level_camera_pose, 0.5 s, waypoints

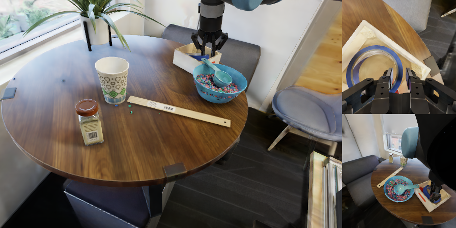R 182 339 736, 17 97 14, 98 -16 -13, 24. Camera 395, 7 67 74, 99 -11 0
R545585434517597514598484487024

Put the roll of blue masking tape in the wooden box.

R543573433517597515598485487024
